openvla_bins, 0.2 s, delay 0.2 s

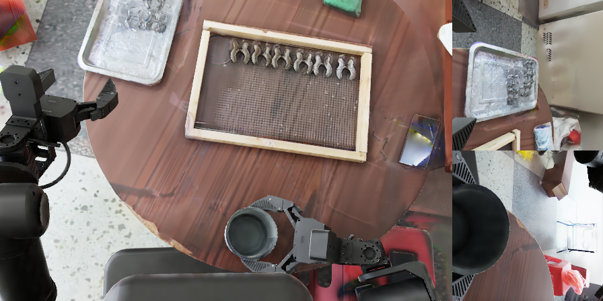R 34 170 786, -87 -1 49, 15 -96 25, 99. L -278 -149 753, 10 -64 76, 99 16 1, 108. Camera 868, 8 -24 -97

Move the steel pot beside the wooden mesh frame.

128 128 128 128 128 128 139 128 128 128 128 128 128 255
